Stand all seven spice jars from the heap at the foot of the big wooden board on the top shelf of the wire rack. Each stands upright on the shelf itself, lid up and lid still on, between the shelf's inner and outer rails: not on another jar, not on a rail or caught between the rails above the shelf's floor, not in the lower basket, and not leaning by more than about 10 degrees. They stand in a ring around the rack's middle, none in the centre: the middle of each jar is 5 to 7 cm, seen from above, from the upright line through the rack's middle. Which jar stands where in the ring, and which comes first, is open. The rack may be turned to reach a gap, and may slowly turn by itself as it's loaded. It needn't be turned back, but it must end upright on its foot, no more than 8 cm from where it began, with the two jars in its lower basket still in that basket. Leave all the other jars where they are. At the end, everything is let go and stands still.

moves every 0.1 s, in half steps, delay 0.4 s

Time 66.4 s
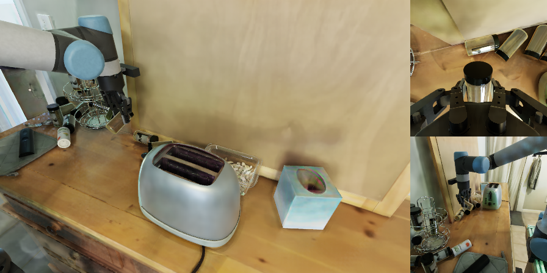C535 R432598412510599503580494441040

R329392550553496481490
R317384536558496487490
R323386520558496492490
R333394508554496496490
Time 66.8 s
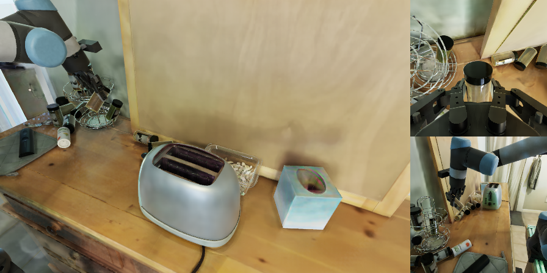C535 R408582426528592527580493440040

R362412500546496498490
R405440497531496500490
R443464497518498500490
R470482497509498500490
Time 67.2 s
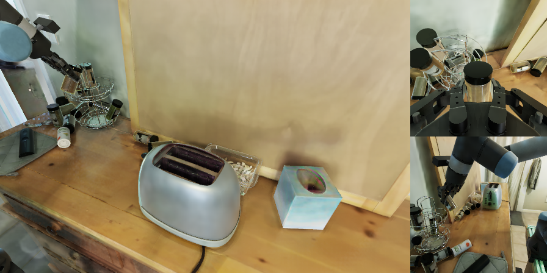C535 R386568430533581549581503441040

R484492499
R491496500
R496498500
hold
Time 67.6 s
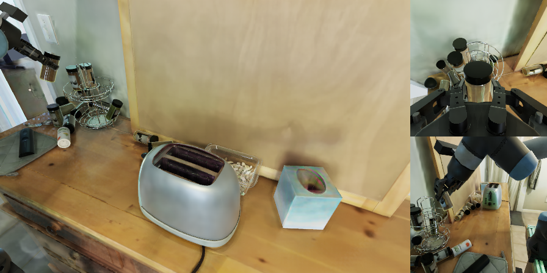C535 R375561430532574559581510442040

hold
hold
hold
R503506510506500495490
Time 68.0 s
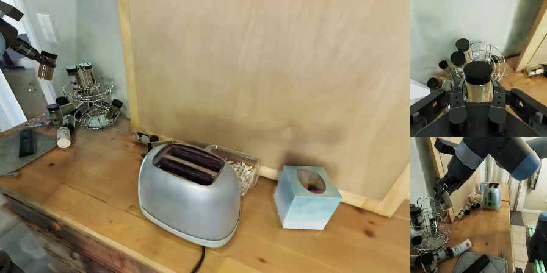C535 R374561430532574559581510443040

R506512522514500489490
R506516530522502485490
R509522538524502481490
R509524540525502479490
R509524542527502478490
R509526542527502478490
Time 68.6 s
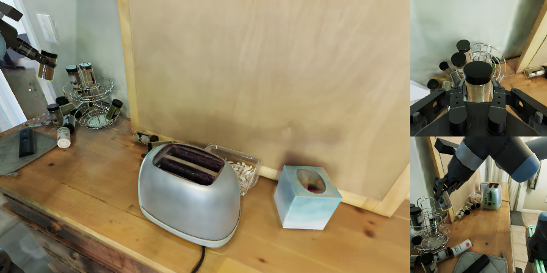C535 R374561431534571562582510443040

R509526542527502478490
R509526540527502478490
R509526540527500478490
R509526540526500476490
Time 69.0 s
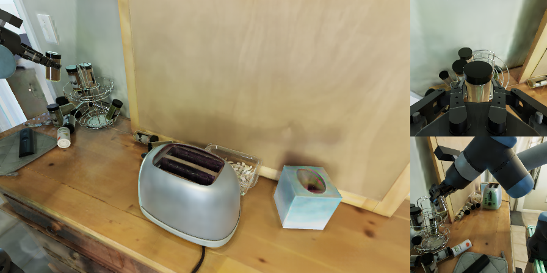C535 R376564436541560569582510444040

R508528539528502475490
R506534535523502480490
R505540529519502484490
R503544521511500490490
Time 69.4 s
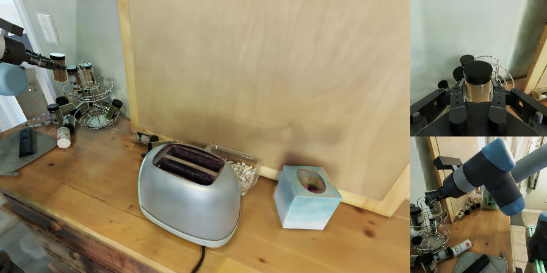C535 R377566441546547575583509444040

R501548515506500495490
R500552509
R499554507
R498554505
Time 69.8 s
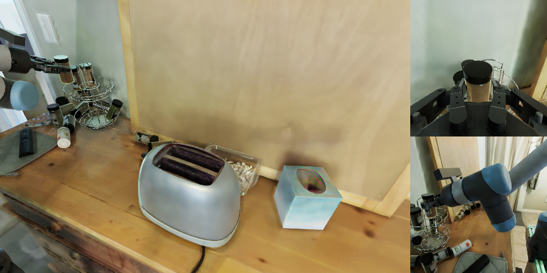C535 R377569445550537579583507444040

R499552503
R499546503
R499540503
R499530503497500499514
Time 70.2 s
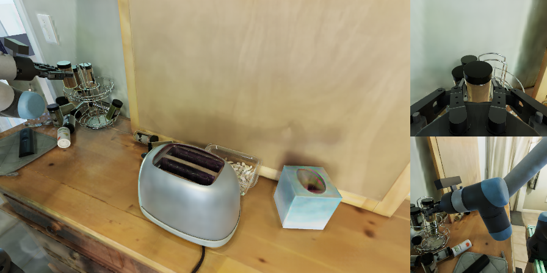C535 R377575446550534580583507445040

R501522502497500499511
R501516502498500501511
R500510500500500500511
R494504492500500500509
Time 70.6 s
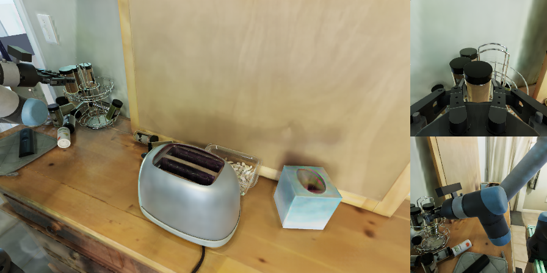C535 R377579447550534580583507445040

R489498483
R482494473
R480488468
R478486464
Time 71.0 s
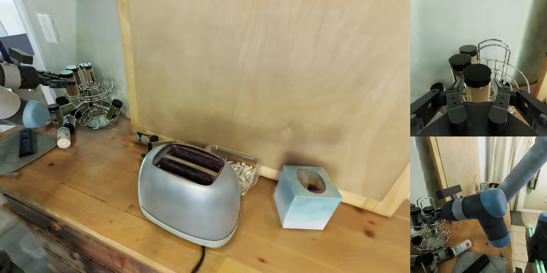C535 R377581447550534580583507445051

R477484462
R474484461492490493500
R474484461484480486500
R474484461478470477500
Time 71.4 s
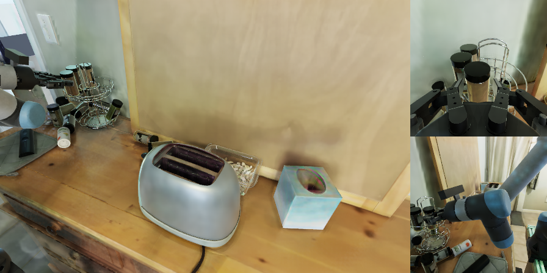C535 R375581444550534580583507445051

R474484461471462472500
R474484461469458468500
R474484461466456467500
R474484461465454466500
